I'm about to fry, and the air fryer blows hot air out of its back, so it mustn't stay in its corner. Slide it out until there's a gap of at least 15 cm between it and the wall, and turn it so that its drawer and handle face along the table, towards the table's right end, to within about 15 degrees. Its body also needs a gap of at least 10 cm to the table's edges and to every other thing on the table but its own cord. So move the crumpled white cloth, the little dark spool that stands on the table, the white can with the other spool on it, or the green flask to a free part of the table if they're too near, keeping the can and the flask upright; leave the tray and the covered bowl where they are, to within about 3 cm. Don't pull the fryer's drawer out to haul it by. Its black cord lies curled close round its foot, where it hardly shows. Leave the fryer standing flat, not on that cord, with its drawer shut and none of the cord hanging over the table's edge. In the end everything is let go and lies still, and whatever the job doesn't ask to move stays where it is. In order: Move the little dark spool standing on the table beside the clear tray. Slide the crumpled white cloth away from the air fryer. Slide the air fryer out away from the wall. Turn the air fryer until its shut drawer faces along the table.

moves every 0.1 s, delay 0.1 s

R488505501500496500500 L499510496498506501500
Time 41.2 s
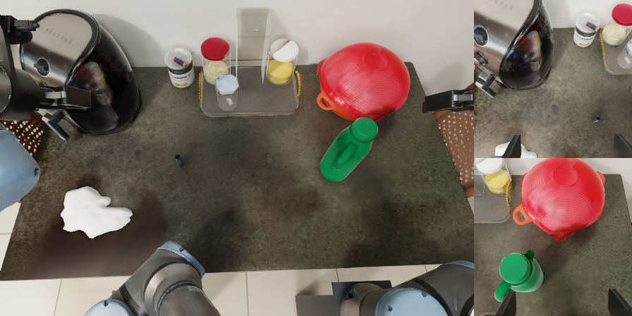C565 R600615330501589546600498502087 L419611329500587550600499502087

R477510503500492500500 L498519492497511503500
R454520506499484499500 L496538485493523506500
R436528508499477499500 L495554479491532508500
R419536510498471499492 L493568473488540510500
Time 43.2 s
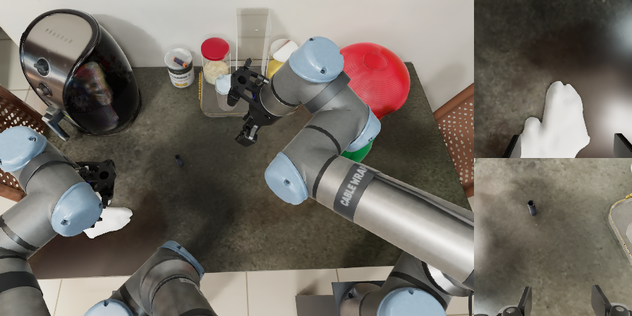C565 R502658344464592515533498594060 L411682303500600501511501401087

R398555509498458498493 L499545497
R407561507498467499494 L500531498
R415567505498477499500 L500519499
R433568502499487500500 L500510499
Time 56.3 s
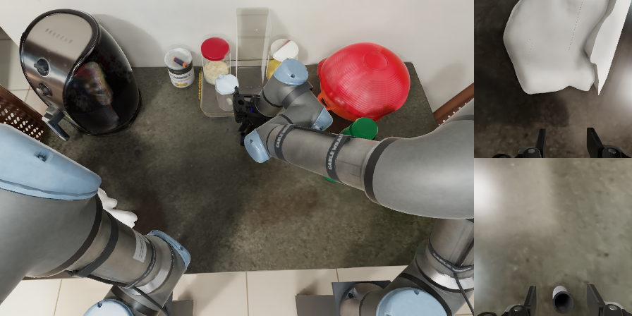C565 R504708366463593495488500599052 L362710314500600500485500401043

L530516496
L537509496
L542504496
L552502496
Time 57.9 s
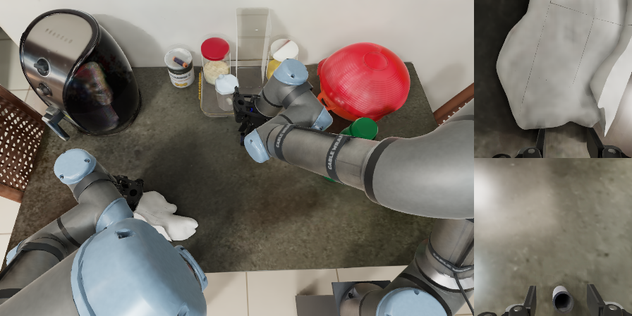C565 R504708366463593495488500599052 L418715309500600500485500401043

L576500491
L576500491
L577500491
L574501492
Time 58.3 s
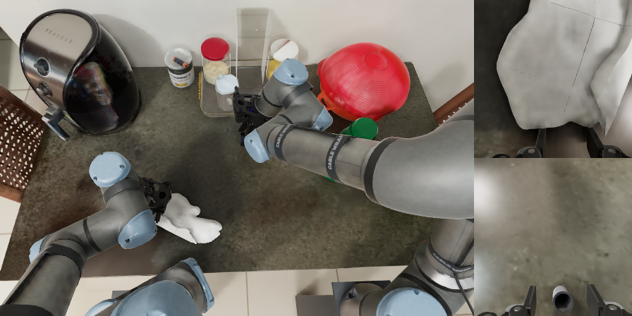C565 R504708366463593495488500599052 L436715307500600500485500401043

L571501492
L559501493
L548501494
L532500496
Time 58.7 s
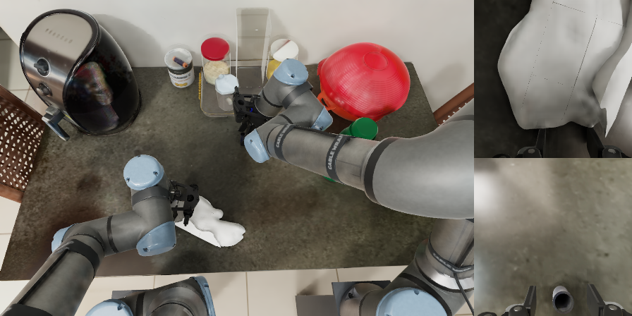C565 R504708366463593495488500599052 L453715305500600500485500401043

L520500497
L511500498
L505500499
L502500500
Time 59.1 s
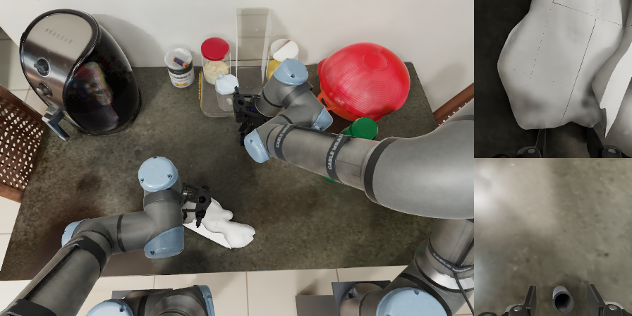C565 R504708366463593495488500599052 L459715304500600500485500401043

hold
hold
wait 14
R501492501 L491491501
R502484501 L482481502
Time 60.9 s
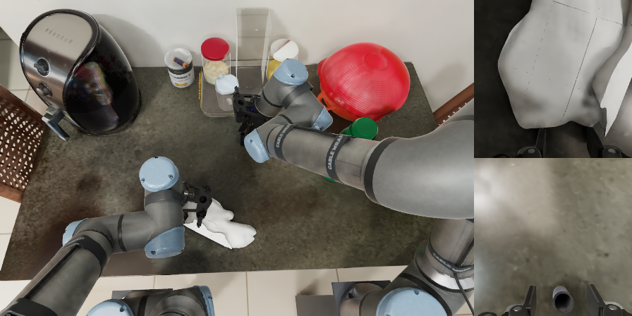C565 R504708366463593495488500599052 L459715304500600500485500401043

R505467501 L463466508
R507452502 L447453513
R503441505 L431448525501499498494
R499434507 L420446535502498496494
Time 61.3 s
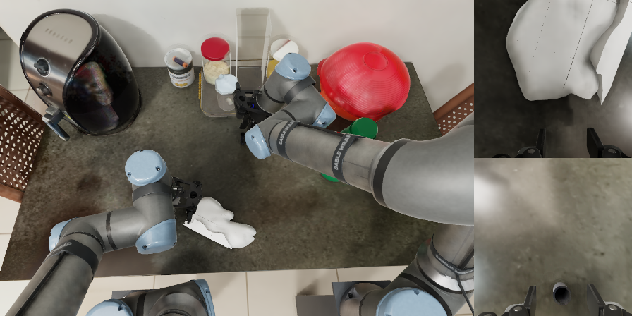C565 R505702366463593495488501599052 L452708306500600500485500401043

R482438515505498503493 L414448543502497495489
R467444522510496505493 L410449548503496494489
R450457529515494507486 L407450551503496494488
R437467534518493508486 L406451552503496494491
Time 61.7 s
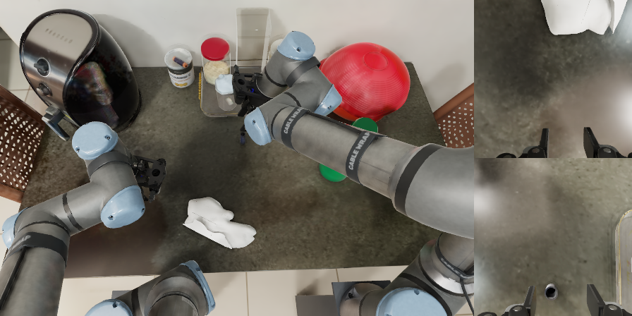C565 R503689369462593496488499599052 L435697315503600501487502401037

R428476538519492509484 L406452553503496494489
R424483539519492509487 L406452553502496493492
R421486540519492509485 L406453554502496493489
R420487540519492509487 L406453554502496493491
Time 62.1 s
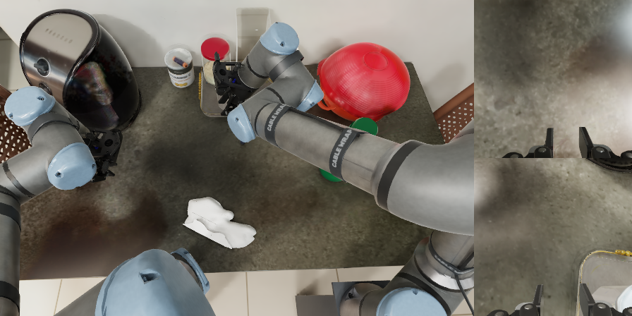C565 R486681379455589509482481597037 L410684330508600504491505401027

R419488540519492509485 L406453554503496494489
R419488540519492509487 L406453554503496494491
R419489540519492509484 L406453554503496494489
R419489540519492509487 L406453554503496494492
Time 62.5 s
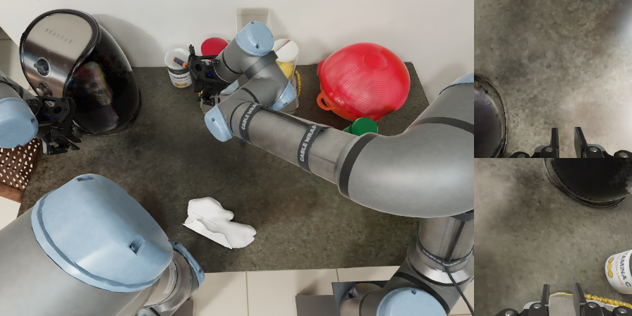C565 R467678389448583519477465591024 L388672343513599506495507400018

R419490541519491510484 L407455556503496493489
R419490542520491510487 L407457558503496493491
R421493545520491510484 L410463565503496492487
R424496547520491510486 L413469571503496492489
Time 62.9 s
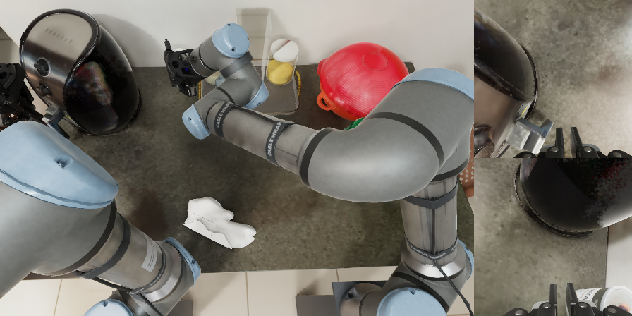C565 R448676399440575528475449582011 L365661357518598509498510400010

R430503553515494507490 L423484581506502491492
R435509557510496505493 L432498589509509489494
R445516559506498503500 L451518595511515488500
R454521559503499501500 L466534599513518487500
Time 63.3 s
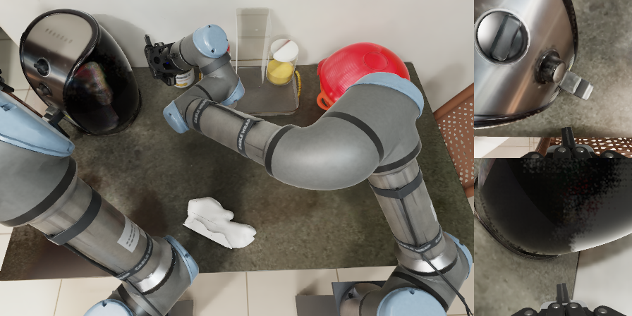C565 R431676412434567534474437573000 L346656376526596513498514401000

R462522553 L481545597513519488500
R468522548 L492551594513519488500
R470519537 L501548584511516490500
R471517529 L508543574509514492500
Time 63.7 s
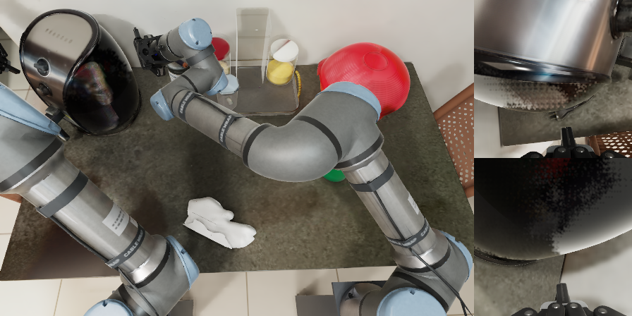C565 R421680425434566535474435572000 L340665400538591518485525404000

R470514520 L516535563506509494500
R469512514 L522528555504506496500
R471510509 L524522544502503498500
R474508505 L523517536
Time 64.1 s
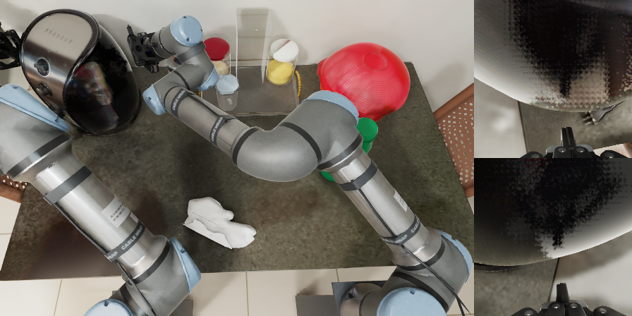C565 R414684431434566535474435572000 L342673416544587520479532408000

R482506503 L518511524
R488504501 L512507516
R493502500 L507504509
R496502500 L504503505
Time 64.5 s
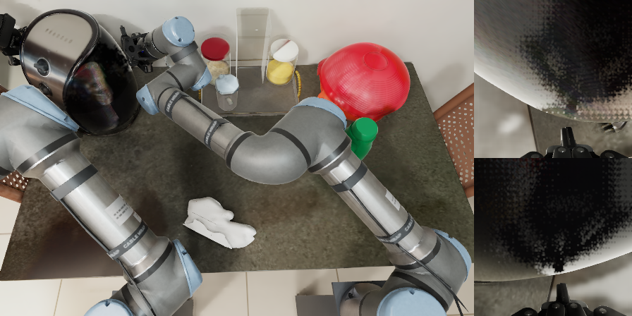C565 R410685432434566535474435572000 L347676422545587520478533408000

R498501499 L503502503
L502502502
L501501501
hold
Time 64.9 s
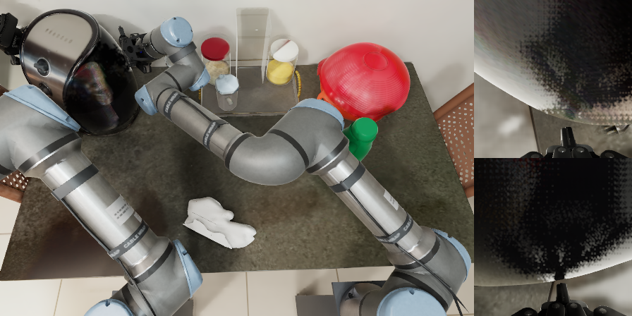C565 R409686432434566535474435572000 L347677423545587520478533408000

hold
hold
R501498501
R501496501
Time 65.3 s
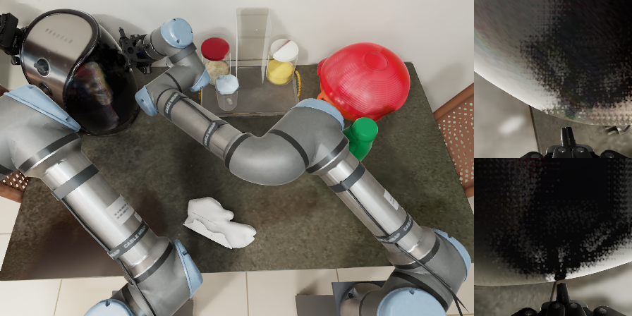C565 R409687432434566535474436572000 L348677423545587520478533408000

R501496501
R500497501
hold
hold
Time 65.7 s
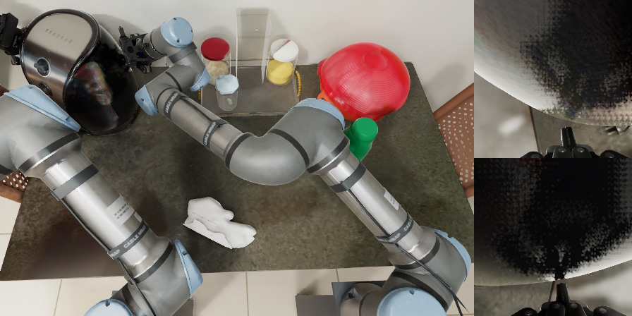C565 R409686432434566535474436572000 L348677423545587520478533408000

hold
hold
hold
R500503500
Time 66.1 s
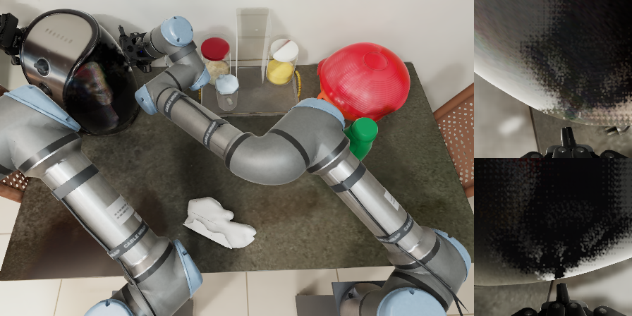C565 R409685432433566535474435572000 L348677423545587520478533408000

R500503499
R500503499
R500503499
R500503498500499500500 L500500497499500500500
R499502496500498500500 L501500493498500501500
R498501493500496500500 L502500488496500501500
R497500491500495500500 L503500484495500502500
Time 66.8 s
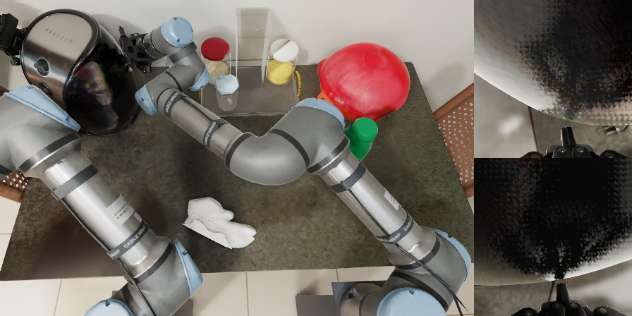C565 R409686432433566535473435572000 L347677422545587519478532408000

R496498489500495501500 L504499480494500502500
R496496488501494501500 L504500478493500502500
R496494490501495501500 L504499481494500502500
R496493489501495501500 L505500480494500502500
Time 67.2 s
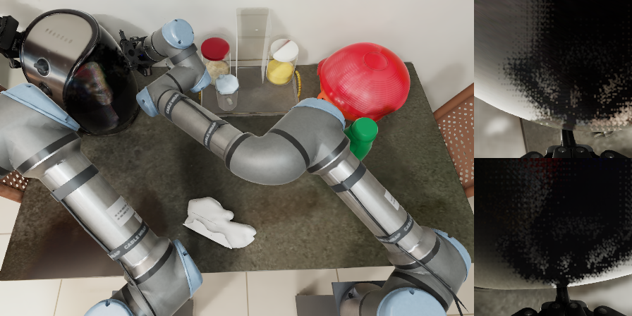C565 R408687430432566532471436571000 L348677419544589516477528407000

R496493488501495501500 L506500479494500502500
R495493489500496501500 L506500481495500501500
R495493487500495501500 L506500480495500501500
R494493486500495501500 L506500479495500501500
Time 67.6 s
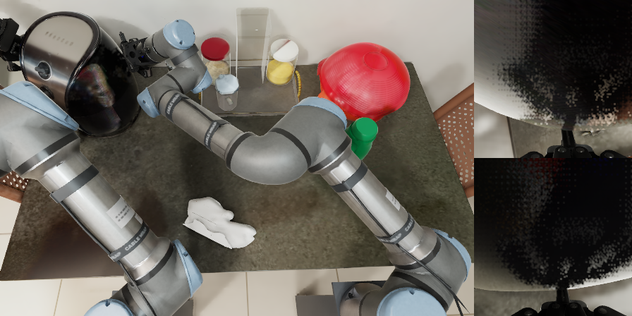C565 R408687427431566530468435569000 L348677413541590512477523405000

R494493487500495501500 L506500482495500501500
R494493486500494501500 L506500481495500502500
R494493485501494501500 L506500480495499502500
R494493486501495501500 L506500483496499501500
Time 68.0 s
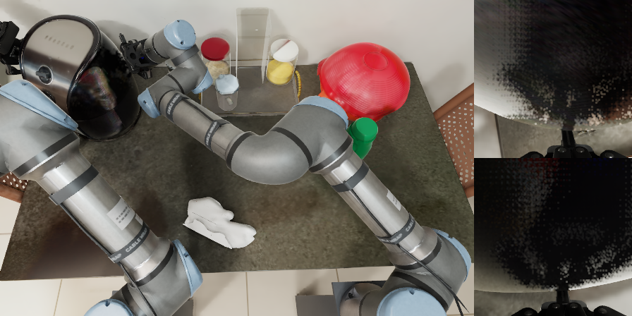C565 R408687425430566527466435568000 L349677409540591508476519405000

R494493486501494501500 L507500482496499501500
R494493485500494501500 L507500480495499501500
R494493486500495501500 L506500483496499501500
R494493485500494501500 L506500481496499501500
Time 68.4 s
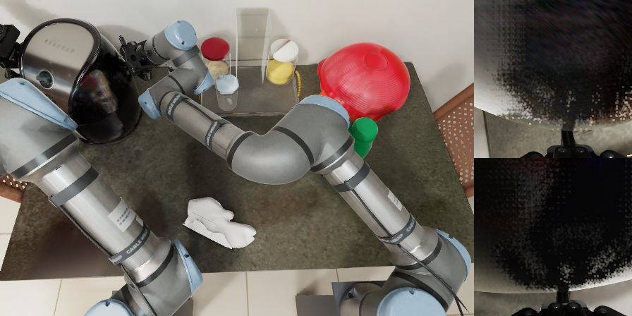C565 R407687423429565525463435566000 L349677404539592505477515404000

R494493484500494501500 L506500480496499501500
R494493485500495501500 L506500482496499501500
R493493485500494501500 L506500481496499501500
R493493484500494501500 L506500480496499501500
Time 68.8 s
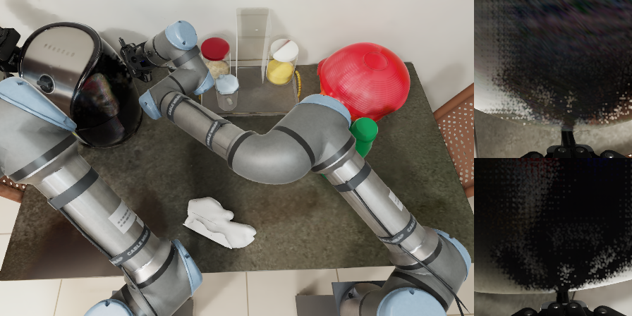C565 R407687420427565522461435565000 L350677400537593503478512403000

R493493485500495501500 L506500483496499501500
R493493484500494501500 L506500481496498500500
R493493483500494501500 L506500480496498500500
R493493485500495501500 L506500482497498500500
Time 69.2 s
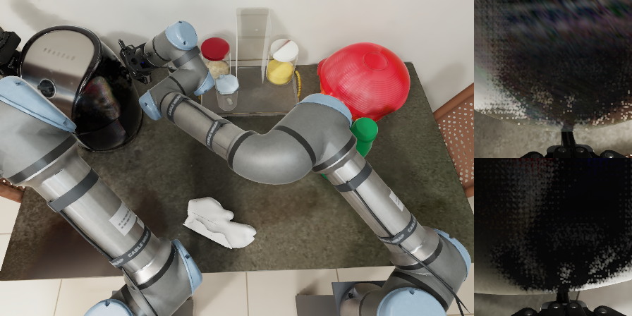C565 R406687418427565519458435563000 L351677395536593500478509403000

R492494484500494501500 L506500481497498500500
R492494483500494501500 L505500480497498501500
R492494482501494501500 L506500478497498501500
R492494481500494501500 L506500477497498501500
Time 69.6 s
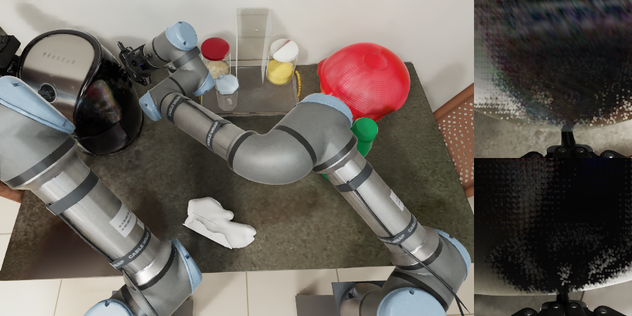C565 R405687415426565516456435562000 L351677391536593499480506402000

R491493481500493502500 L506500477497498501500
R491493481500493502500 L505500476497497500500
R491493480500493502500 L505500476497497500500
R491493480500493501500 L505500476497497500500
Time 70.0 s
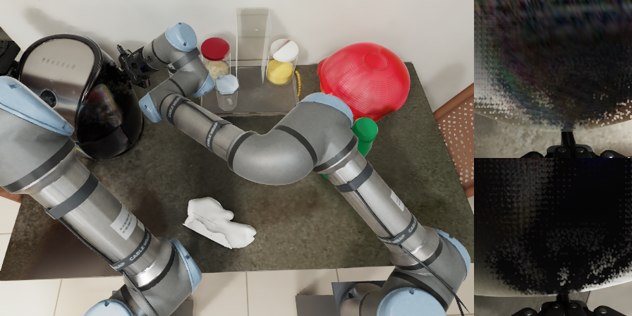C565 R404687412425565512454434560000 L352677385535594497482504402000

R491493480501493501500 L505500476497497500500
R490493480500493501500 L505500476497497500500
R490494480500493501500 L505500476498496500500
R490494480500493501500 L505500476498496500500
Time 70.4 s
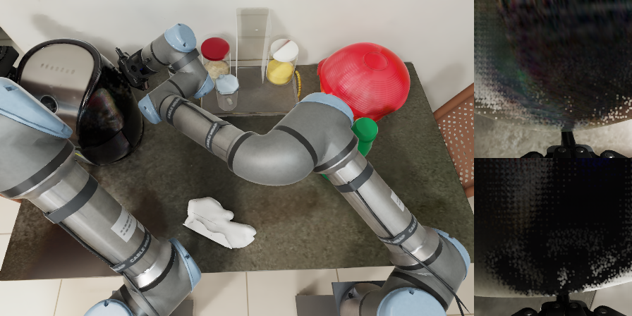C565 R403687408424564509451434557000 L353677379534594496484501401000

R490494480500493501500 L504500476498496500500
R489494480500493501500 L504500476498496500500
R489493479500493501500 L504501476498496500500
R489493479500493501500 L504500477499496500500
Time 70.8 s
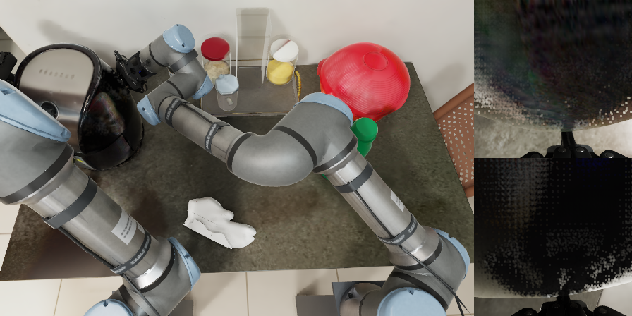C565 R402687405423564506449434555000 L353677374534594495487500401000

R489493479500493501500 L504500477499496500500
R489493479500493501500 L504500477499496500500
R488494479500493501500 L504500476499496500500
R488494479500493502500 L504500477499495500500
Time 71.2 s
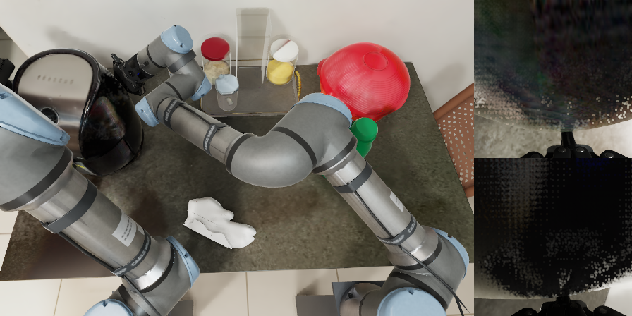C565 R400686401423564501446434552000 L353677368534594496491499400000

R488494479500493502500 L503500476500495500500
R488494479500493502500 L503500477500495500500
R489494479500493501500 L503500477500495500500
R489495479500493501500 L503500477500495500500
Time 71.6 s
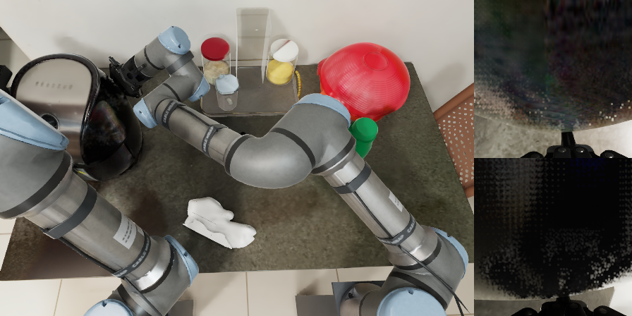C565 R398686398422563498444433549000 L353677362534594496495498400000

R489495478500493501500 L503500477500494499500
R488495478500493501500 L503500477501494499500
R488495478500493501500 L503501477501494499500
R488495478500493501500 L503500477501494499500
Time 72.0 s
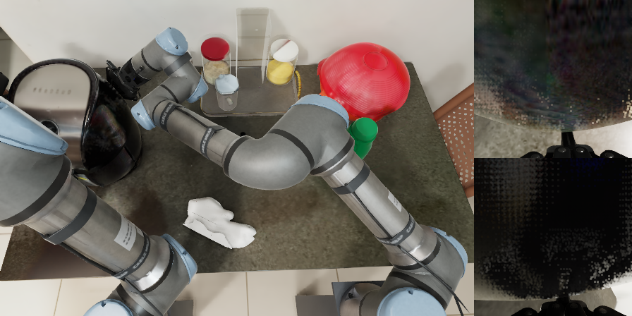C565 R396686394422563494442433546000 L354677356534594498499498400000

R488495478500493501500 L504500477501494500500
R488494478500493501500 L504500477501494500500
R488494478500493501500 L504500477502494500500
R488494478500493501500 L504500477502494500500
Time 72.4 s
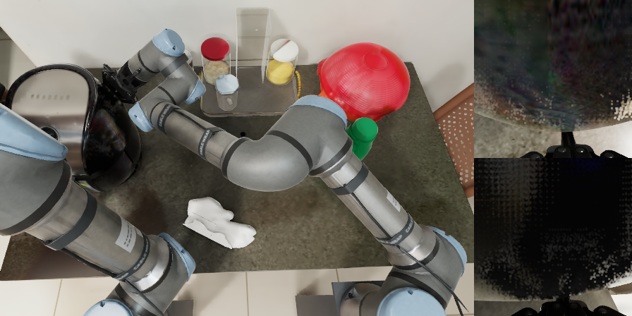C565 R395686390423563490440433543000 L354677351534594500504499400000

R488495478499493501500 L504500478502493499500
R489495478499493501500 L504500478502493499500
R489495478499493501500 L504500478503493499500
R489496479500493501500 L505500479503493500500
